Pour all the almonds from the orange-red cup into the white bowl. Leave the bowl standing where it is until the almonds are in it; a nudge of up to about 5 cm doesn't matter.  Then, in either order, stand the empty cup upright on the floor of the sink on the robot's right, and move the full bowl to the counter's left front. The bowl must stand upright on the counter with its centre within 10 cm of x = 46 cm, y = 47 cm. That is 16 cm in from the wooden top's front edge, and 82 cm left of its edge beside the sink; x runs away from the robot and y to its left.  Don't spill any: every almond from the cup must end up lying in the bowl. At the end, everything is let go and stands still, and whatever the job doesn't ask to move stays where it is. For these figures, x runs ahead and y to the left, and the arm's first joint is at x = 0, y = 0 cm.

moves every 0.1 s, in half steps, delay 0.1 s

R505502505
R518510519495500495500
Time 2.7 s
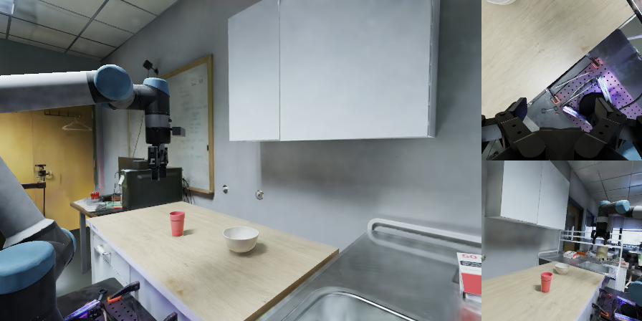C504 R433528433501600499506499400085

R535522542488500490500
R550534573482498481500
R556548605479498476500
R552560640481498467500
R535572670484498461500
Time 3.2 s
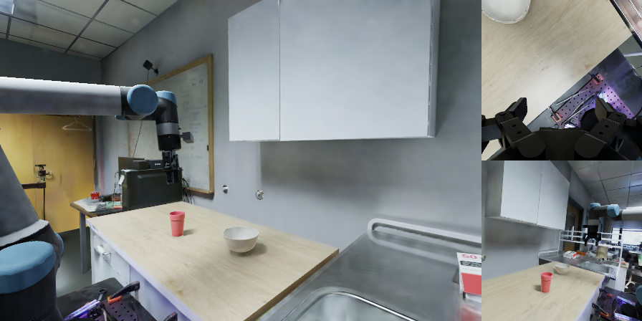C504 R442534448513598489506488401085

R509580698491498455500
R475586716498498451500
R437590719506498450500
R405592712512496450500
R380590690519494455500
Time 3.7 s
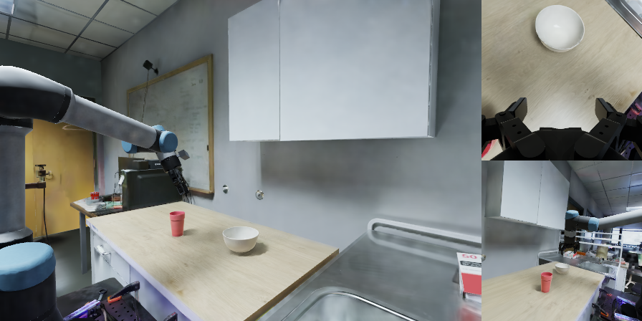C504 R439552493548587486502483401085

R370584662522494461500
R371572625522494469500
R392558588517496476500
R429536552511496485500
R468518521505498493500
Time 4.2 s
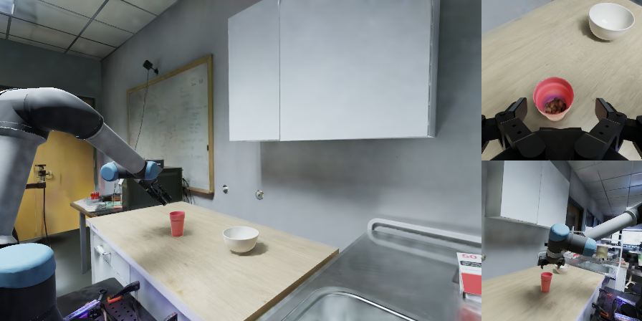C504 R413568524569572501503498400085

R491506504
hold
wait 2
R519524502500502500500
R564572505500506500500
R605616505500510500500
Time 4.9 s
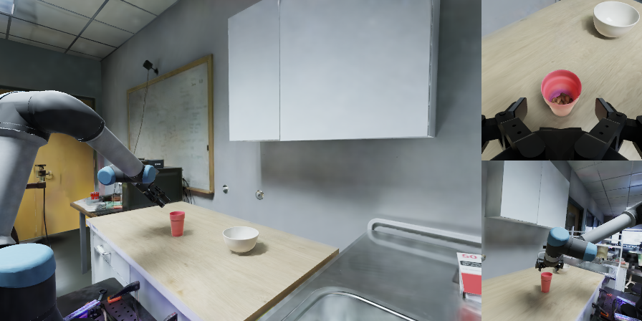C504 R413571526571571502503500400085

R600612498498510500500
R556564494
R517520494
R504504497
R502502498
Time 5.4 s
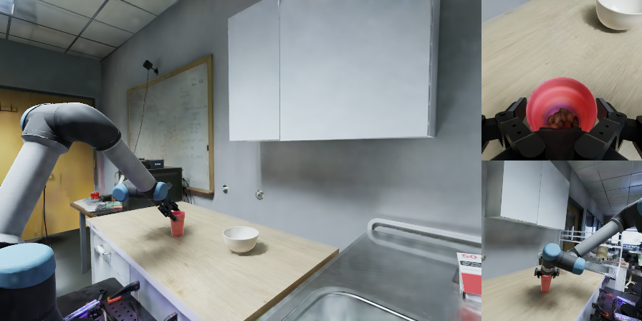C504 R426587526571571498498500400085

hold
hold
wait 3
R500500500500500500460
R500500500500500500460
R500498500500500500460
